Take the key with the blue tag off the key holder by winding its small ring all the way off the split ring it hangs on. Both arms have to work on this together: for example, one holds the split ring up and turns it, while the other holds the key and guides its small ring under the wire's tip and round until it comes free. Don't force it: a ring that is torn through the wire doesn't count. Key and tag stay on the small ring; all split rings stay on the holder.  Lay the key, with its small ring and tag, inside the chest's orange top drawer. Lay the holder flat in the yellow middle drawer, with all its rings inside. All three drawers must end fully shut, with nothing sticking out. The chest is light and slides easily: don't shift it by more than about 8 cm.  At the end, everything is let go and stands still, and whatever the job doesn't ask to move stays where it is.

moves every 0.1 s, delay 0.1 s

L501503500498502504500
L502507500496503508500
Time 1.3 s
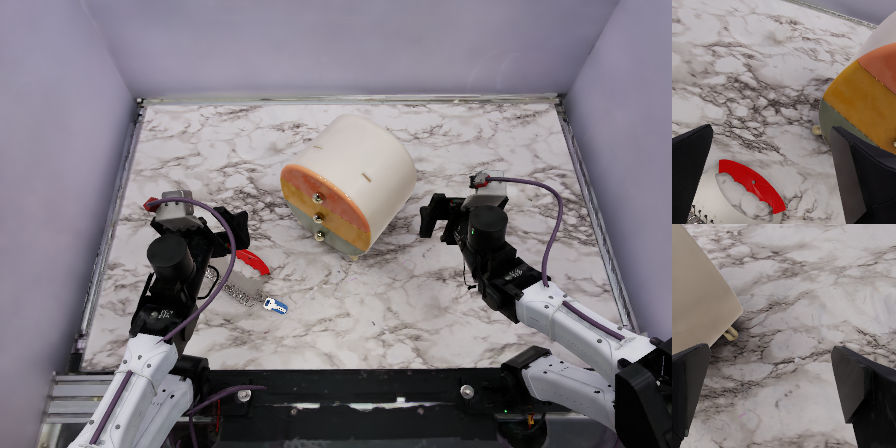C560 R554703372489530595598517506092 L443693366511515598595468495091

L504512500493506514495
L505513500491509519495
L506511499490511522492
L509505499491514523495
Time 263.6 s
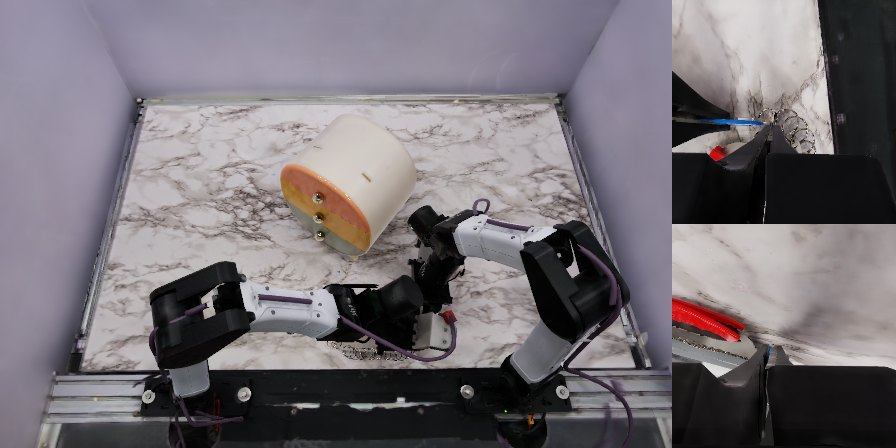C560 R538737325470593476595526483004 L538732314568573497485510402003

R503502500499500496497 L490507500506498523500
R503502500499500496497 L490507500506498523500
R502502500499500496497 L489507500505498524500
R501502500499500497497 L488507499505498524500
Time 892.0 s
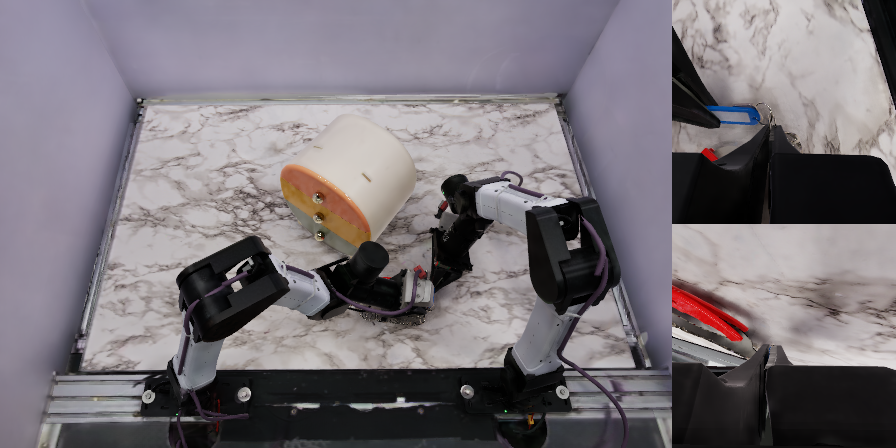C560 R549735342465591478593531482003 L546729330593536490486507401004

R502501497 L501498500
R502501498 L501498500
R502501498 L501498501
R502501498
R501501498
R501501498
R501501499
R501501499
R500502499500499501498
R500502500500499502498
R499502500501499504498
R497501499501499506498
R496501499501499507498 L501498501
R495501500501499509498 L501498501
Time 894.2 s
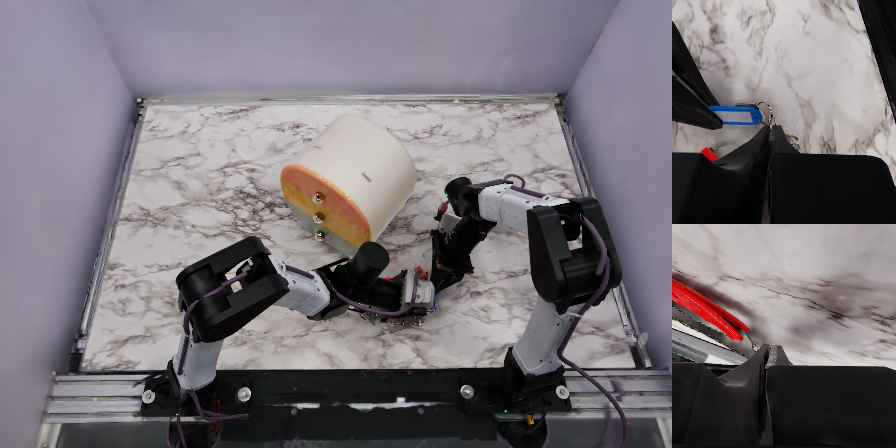C560 R549736341460589477591537484003 L546729329593536489485507401004

R496500502 L501498502
R496499502 L501498502
R497499502 L501497502
R497499502 L501497502
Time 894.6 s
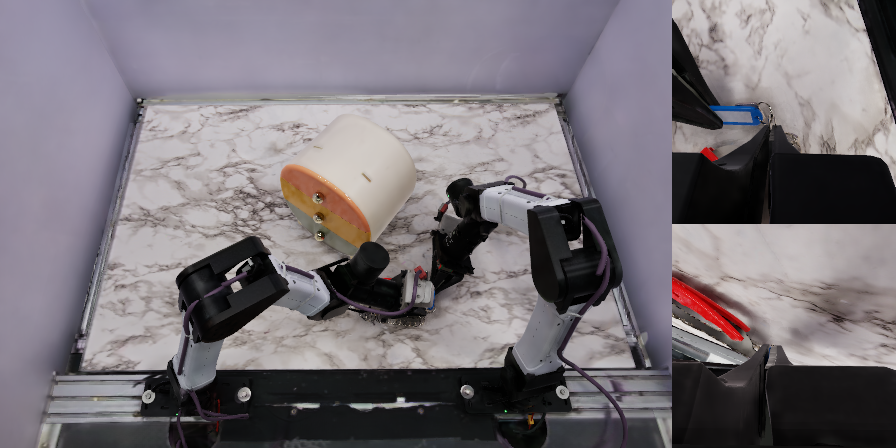C560 R549736341458588477591539484003 L546729329592537489486506401004

R497499502 L501497502
R497499502 L501497502
R498499502 L501497502
R498499502 L501497502
R498499502 L501497501
R498499501 L501497501
R499499501 L501497501
L501497501
L501497501
L501497501
L501497501
L501498501
L502498500
L502498500
L502498500
R499499501499500499498 L502499500501500503500
R500499501499500498498 L502499500502500507500
R500499501499500497498 L502501500503499514500
R501500501500500495498 L503503500505499519500
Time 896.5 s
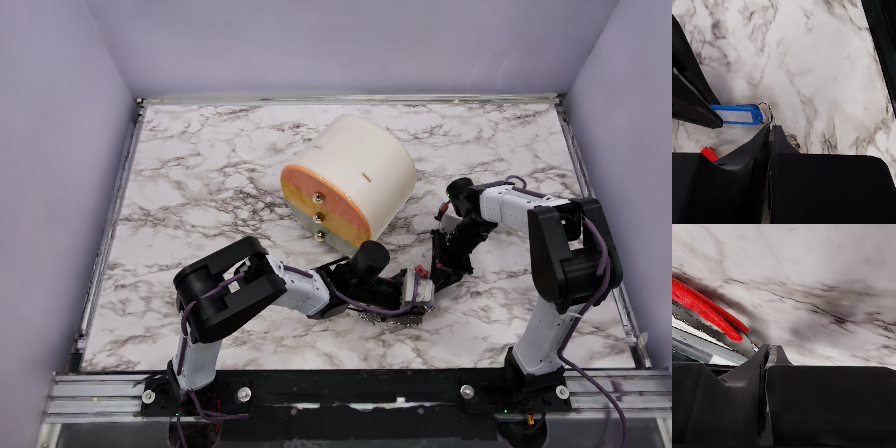C560 R548736341458588478590539483003 L545729330591539490487506401004

R502500501499499494498 L504505499506500522500
R501500500499499493498 L503506498507500523500
R500499499498499493498 L501507498507500524500
R499499498498499493498 L499508497506500524500
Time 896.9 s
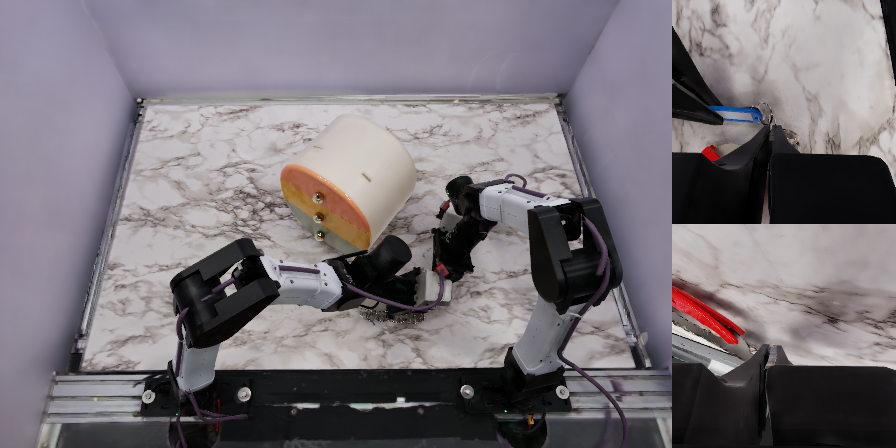C560 R549736342461590479592536482003 L547729330583555494488507401004

R499499497497499494498 L498509497505501521500
R499500498498499495498 L498511497504501518500
R500501498498499496498 L499513497503502513500
R501502498499499496498 L500514497502502509500
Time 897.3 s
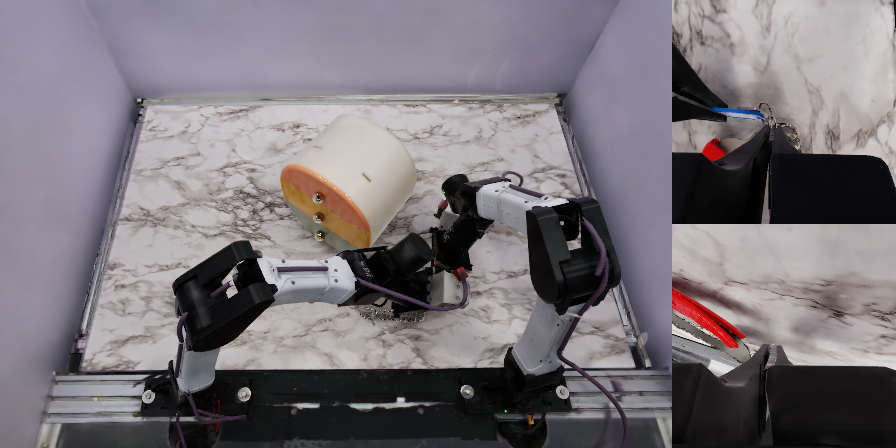C560 R549735342463590478593533482003 L547727330573568498488509401004

R501502498499498496498 L500515496502503507500
R501502498499498497498 L500515496501503506500
R502502498499498498498 L500515496501503506500
R502502498 L500514496500503505500
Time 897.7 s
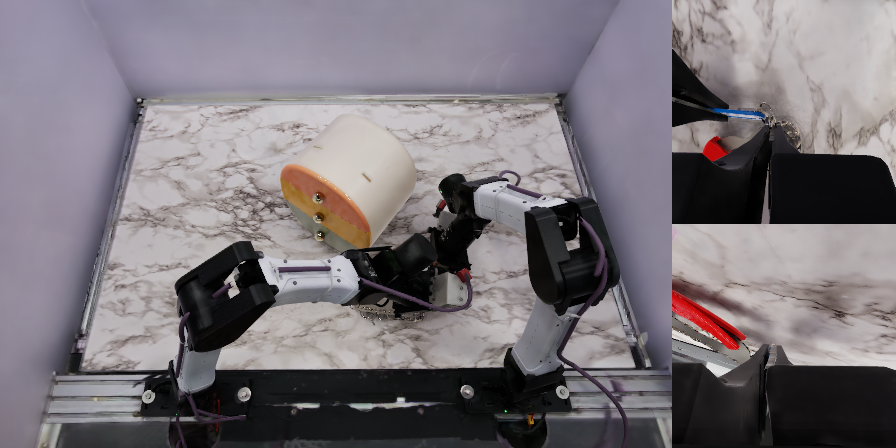C560 R549735342466592479594531483003 L548728330572570499488511401004

R500501497 L498512496500502504500
R498500497497500501498 L496510496499501504500
R498498497498500502498 L495508497499500503500
R497497498 L495507498498500503500
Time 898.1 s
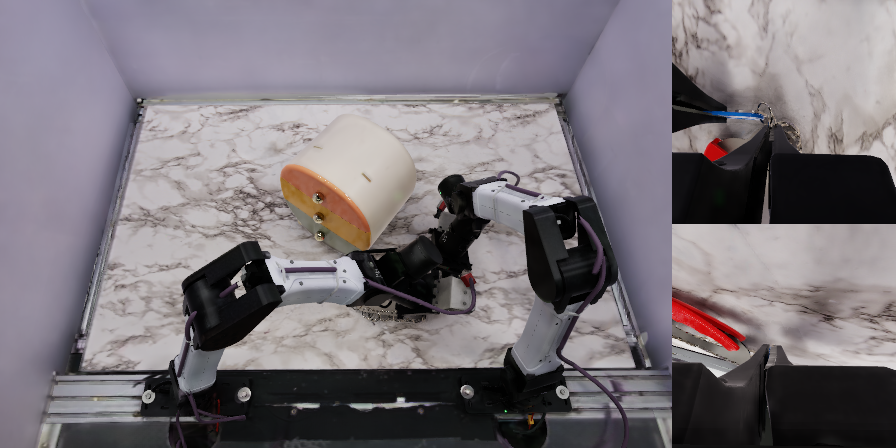C560 R550736342469592478595528483003 L549729330571571498485512402004

R497497498 L495507498498499503500
R497497498 L495507498498499503500
R498497498 L495506498498499503500
R498497498 L495506498
R498497498 L495505499
R498498499 L496505499
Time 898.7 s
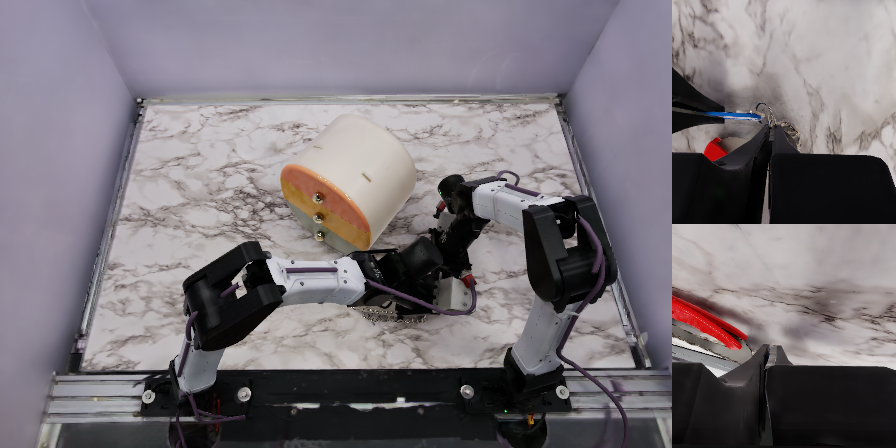C560 R549736342468592478594528484003 L549729330570571498485512402004

R498498500 L496505499
R499498499 L496504500
L497504500
L498503500
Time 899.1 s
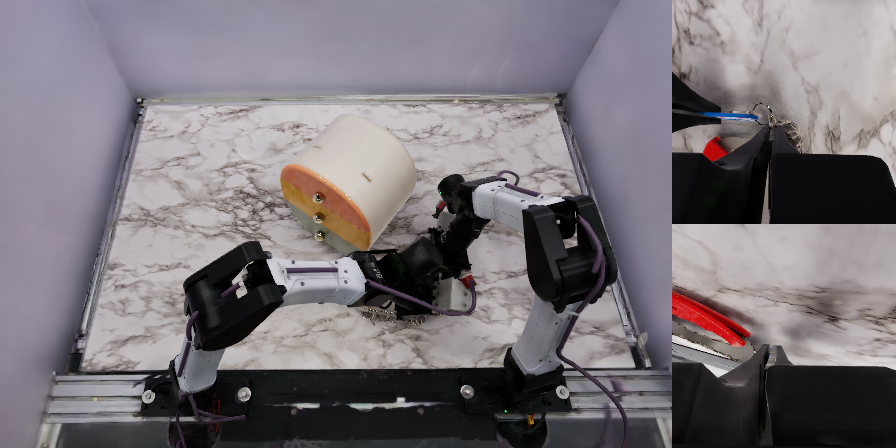C560 R549736342467592478594530484003 L548730329569572497485511402004

hold
hold
R502500499
R502500499
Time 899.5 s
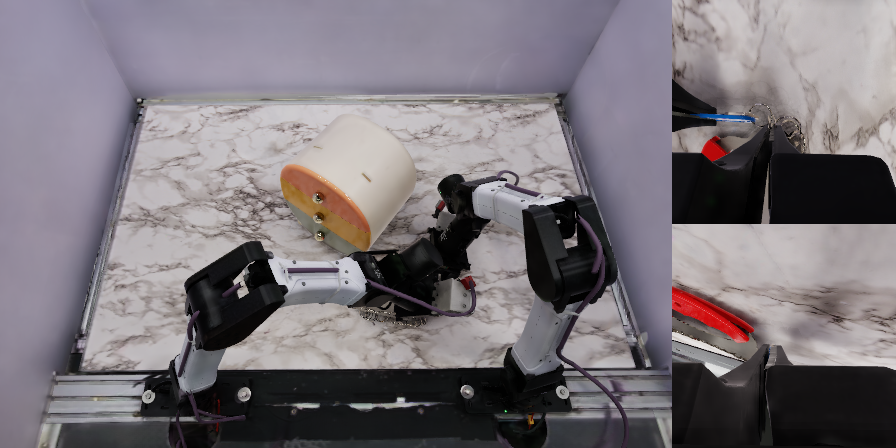C560 R548736342466591477594531483003 L548731329568573497485510402004

R502500499
R502500499
R502500499 L500500501502500503500
R502501499499500497498 L500501501502499507500
R502502499499500497498 L500503501503499513500
R502503499499500496498 L500505501505498517500
R501503499499500495498 L499506502506498519500
R499504499499500495498 L497506502506498520500
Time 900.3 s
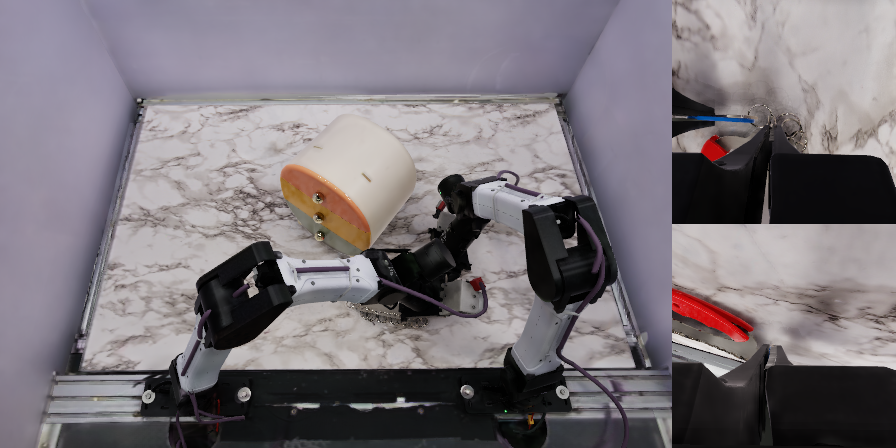C560 R549736342468592477594529484003 L549732329560580498485509402004

R498504498499501496498 L496507502506498521500
R497504498498501496498 L495507502506498522500
R496503498498502497498 L494507502506498519500
R495503498497502498498 L492506502505498515500
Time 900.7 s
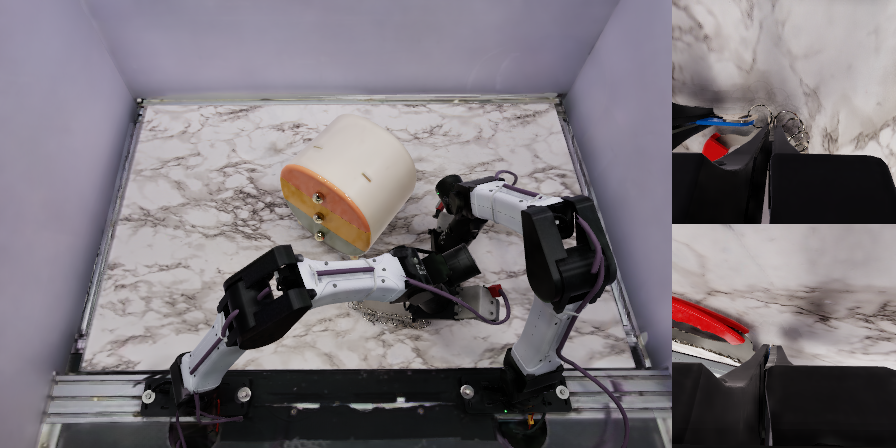C560 R550737342473594478596524485003 L551733329544590502484510402004

R494502498497502499498 L491505502504499510500
R494502498497502500498 L492504503503499507500
R495502498497502500498 L493504502503499505500
R496502497497502500498 L494505502502499504500
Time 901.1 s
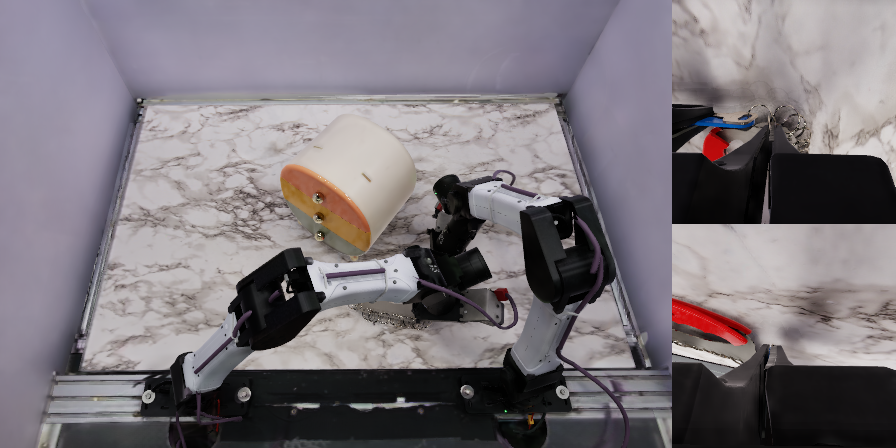C560 R550737342474594478596523485003 L550734329538593504484511402004

R497502498 L496505502502499504500
R498501498 L497504502502500503500
R498500498 L498503502
R498499498 L498502502
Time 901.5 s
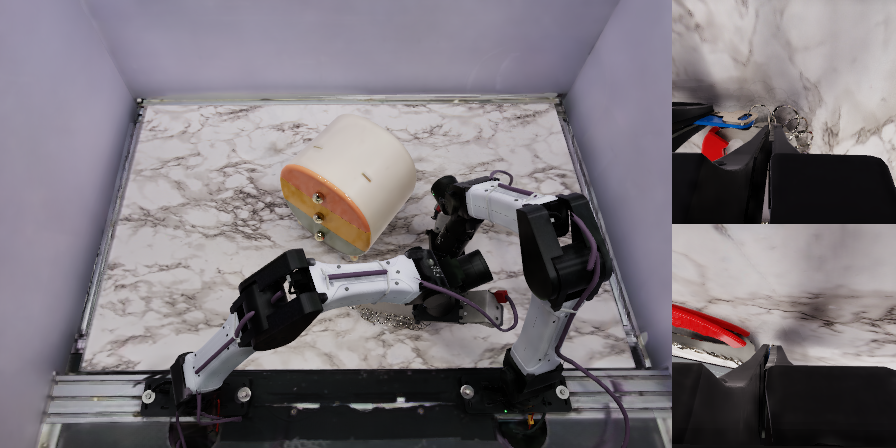C560 R549738342474594477596522483003 L549735329535594505484512402004

R499499498 L498501502
R499499498 L499501502
R499499498 L499501502
R500499498
R500499498
R500499498
R500499498
R500499498
R500499498
R500499498
R500499498
R500499498
R500499498
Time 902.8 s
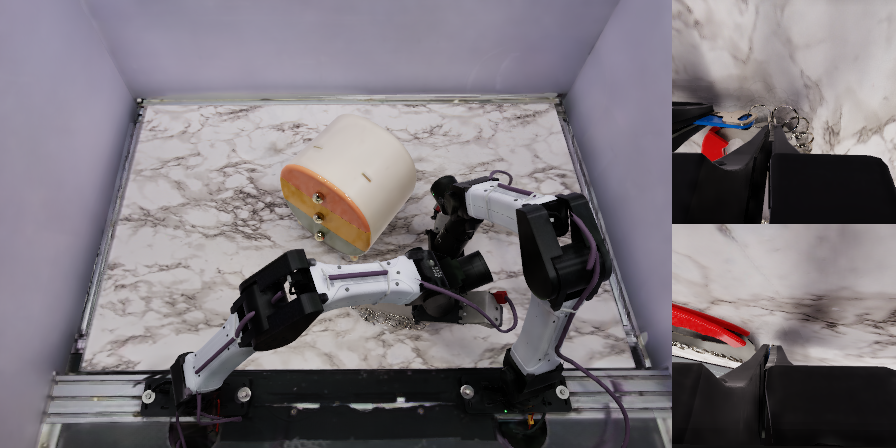C560 R549738342474594477596523483003 L549735329534594506484512402004

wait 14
L500500500499500496514
L500499500499500493507
L500498500498501489500
R502502503 L501493501498501485500
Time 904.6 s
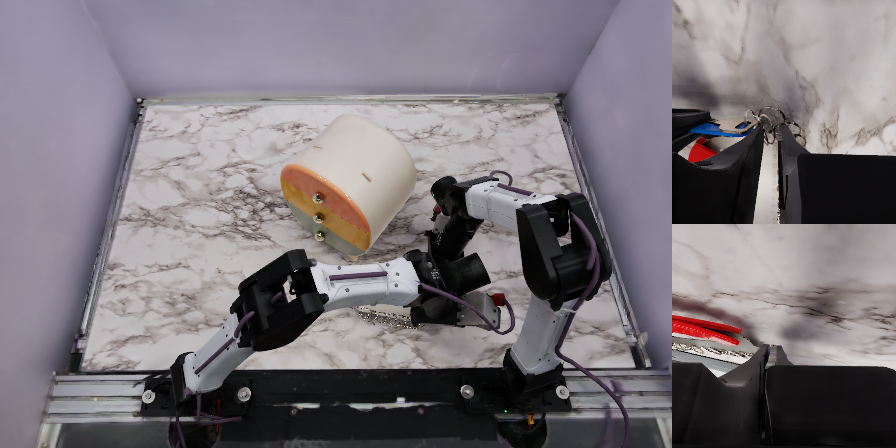C560 R548737341472593475595524482003 L548736328535593505483512402013

R503503505503499498498 L501493502497501483500
R503503505503499498498 L501493502497501482500
R503503505503499498498 L502493502497501485500
R503503505503499498498 L501494502498501488500
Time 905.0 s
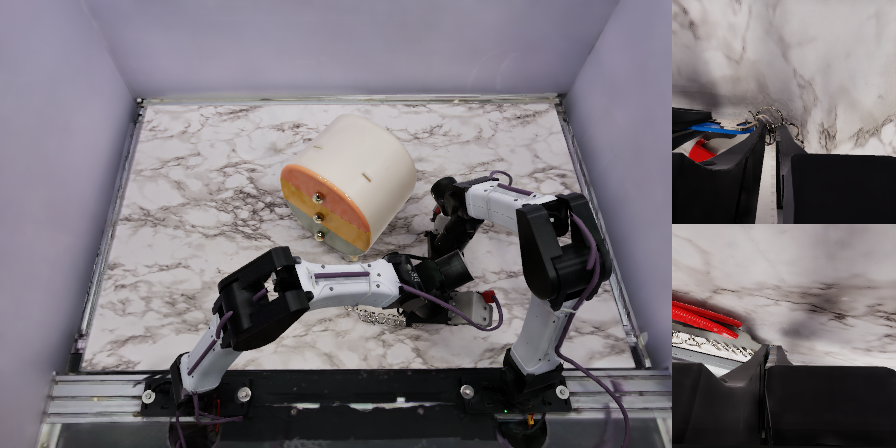C560 R548737341471592474595524482003 L548736328548588503484512402012

R503503505503499498498 L501494502498501492500
R503503505503499498498 L501494502499500494500
R503503505503500498498 L501494502499500496500
R502502505 L499495501500500497500
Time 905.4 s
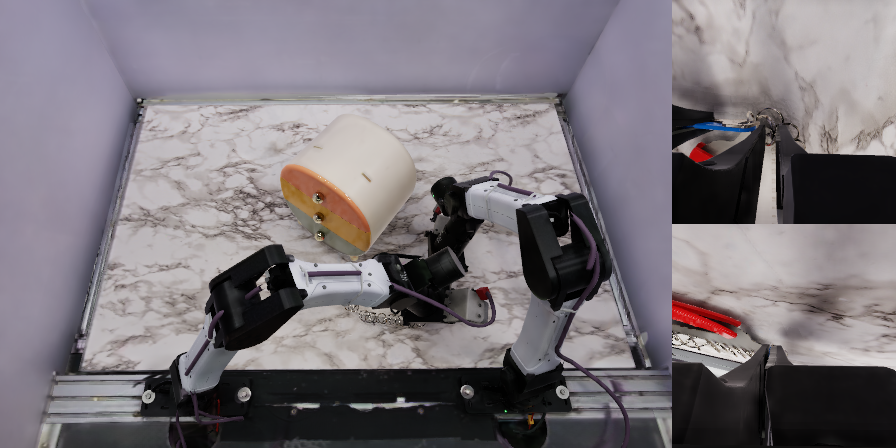C560 R548737341472593474595524482003 L548735328553584501484511402012

R501502505 L499495501
R501502504 L499495501
R501502503 L498495501
R500501502 L498495501
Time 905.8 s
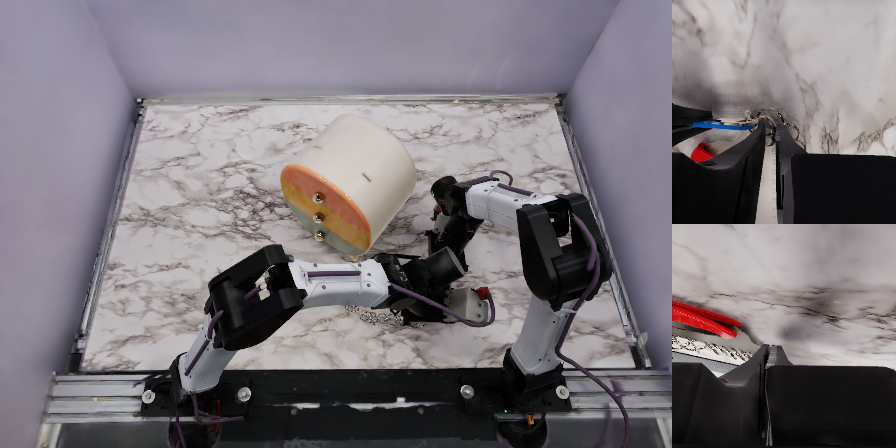C560 R549737342473593476596523482003 L549735328554584501484511402012

L498495500
L498495500
L498495500
L498495500
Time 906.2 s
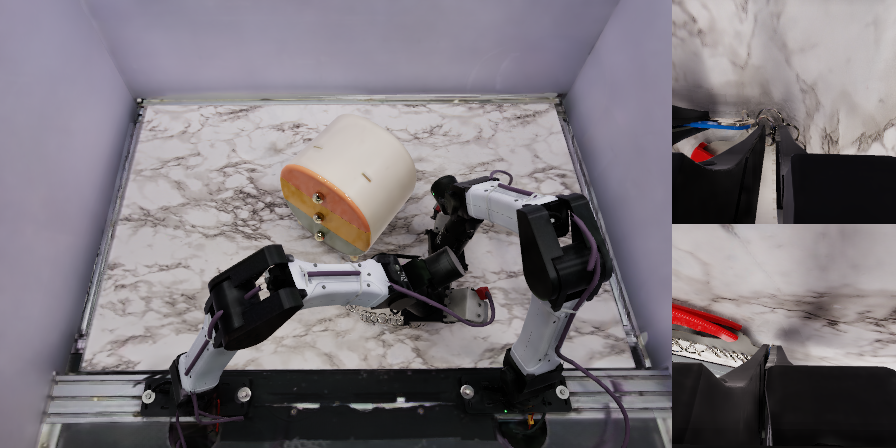C560 R549737342473594477596523483003 L549735328555584501484512402012

L498495500
L498495500
L498496500
L499496500
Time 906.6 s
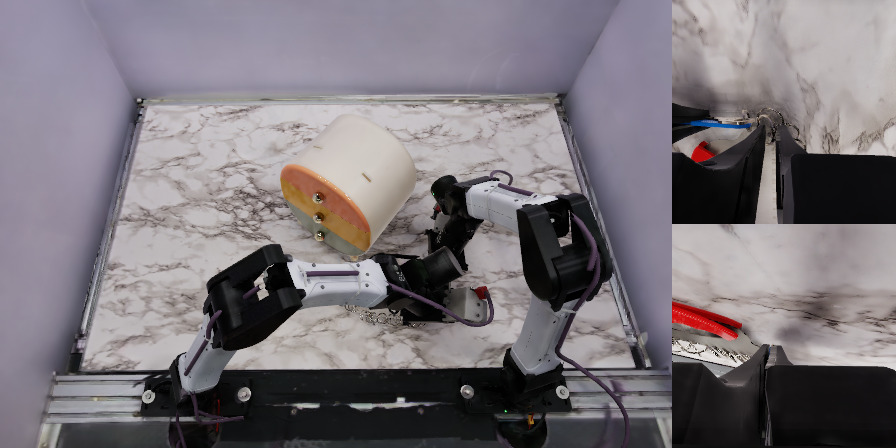C560 R549737342473594477596523483003 L548735328555583501484512402012

L499496500
L500496500
L500496500
L498493500
L497491500
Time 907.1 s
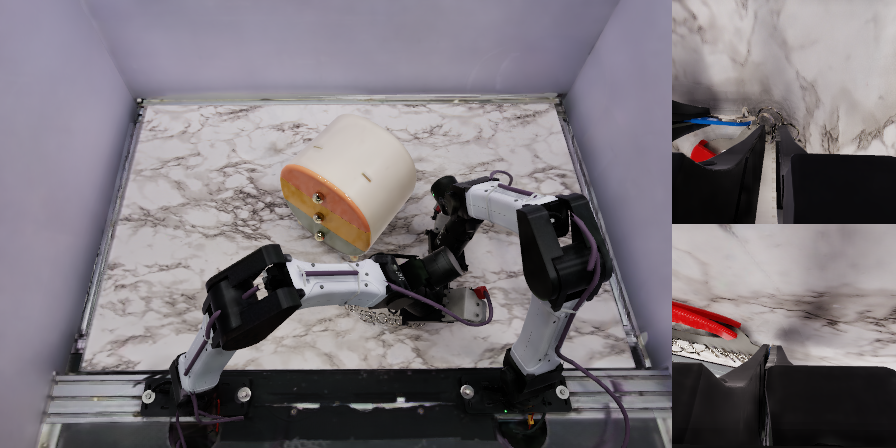C560 R549737342473594477596523482003 L548735328555583501484511402012

L494484500
L493479500
R502494502 L490472501500499498500
R503488503 L489466501501498498500
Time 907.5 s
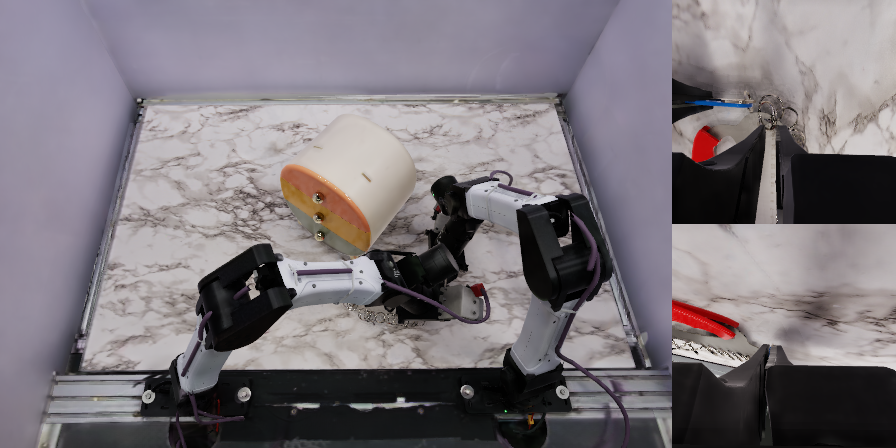C560 R549737342473594477596523482003 L545732329554584501485511402012

R505481505 L487461502501494497506
R507475508 L485457503502491496506
R507474511 L485460505502488496505
R508476510503496500498 L483461507502485496507
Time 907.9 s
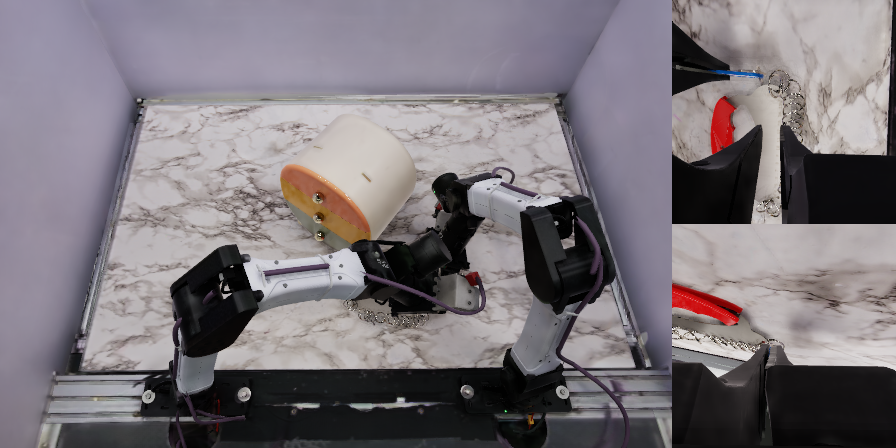C560 R549734342474593476596523482003 L541719329558582504488513402016

R509479507505493499498 L481463508502482496506
R509482506507492498498 L481467508501482496505
R509483507509491497498 L478467510501480495506
R508484508511490497498 L476466512501479494506
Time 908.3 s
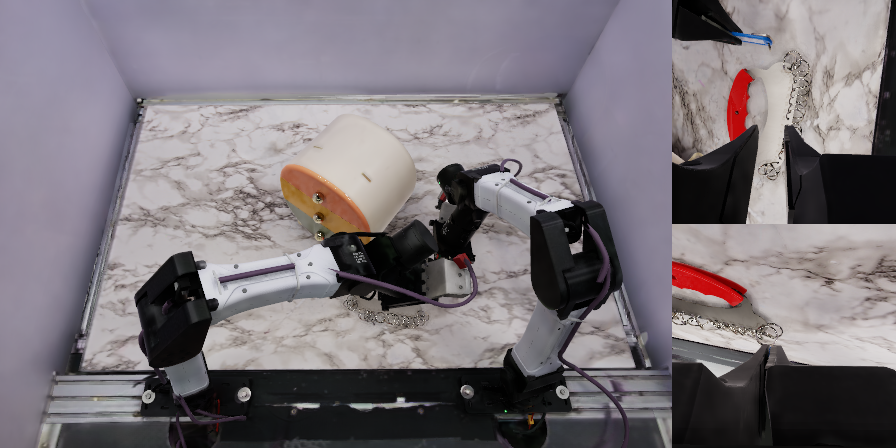C560 R551729343475594479596523487003 L535707330561578513501515401023

R507486508511489496498 L476470512501480494500
R506487508511488496498 L473472515501480493505
R506487508511487496498 L471475519501480492505
R507488508510488496498 L471481520500481492500
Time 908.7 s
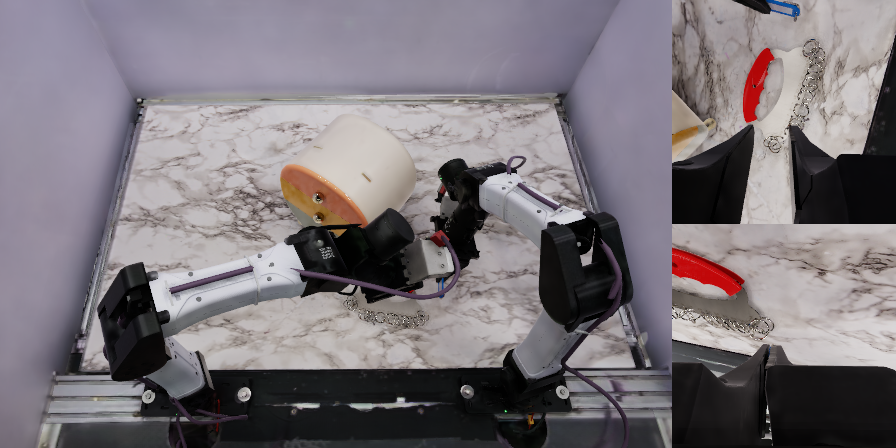C560 R552725344478597487598521497003 L526696333563574523518516403030

R507488508511488496498 L469484522501481491500
R507487508512488496498 L469487522501482489500
R506488508512488496498 L471490522501483489500
R506489507512488496498 L473488524503483487506
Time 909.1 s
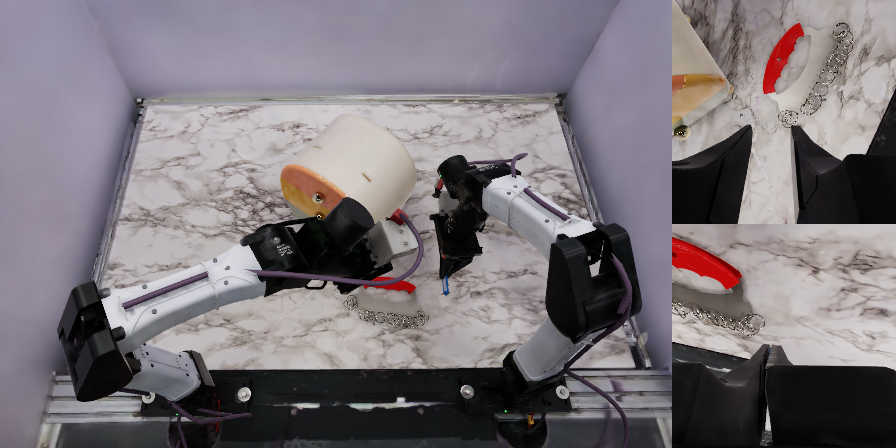C560 R554722345482598495598519508003 L512693338562571533534513407031

R507491507512487495498 L475485526504483485507
R507493507510488495498 L477487524504485485505
R508493506511488495498 L477486527504485484500
R508493507511488495498 L478485528504485484500
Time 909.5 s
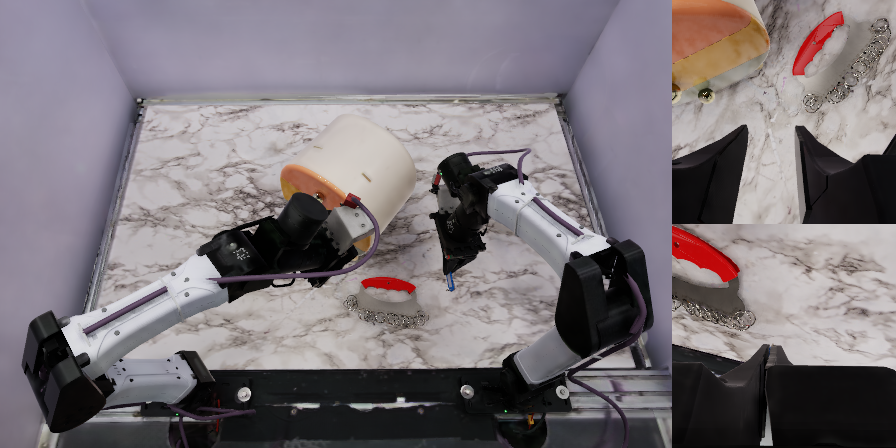C560 R555718346484599503597515519003 L499691344562565545550511414037

R507494507511488495498 L482487527504487484500
R506494509511489495498 L484485527504488485500
R505495509511490496498 L489484526504491485500
R505496509510491496498 L492483526504492486500
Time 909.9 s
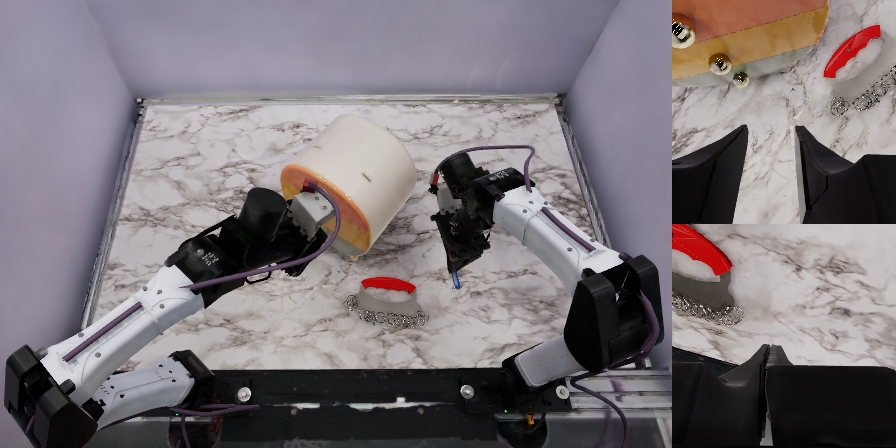C560 R556715345487599510595510529003 L488690351560558555563507423037

R504497510509491496498 L495485523504494488500
R503497511508492497498 L499486519504496489500
R503499510507494497498 L501487516504497490500
R503500509506495497498 L502487515504497491500
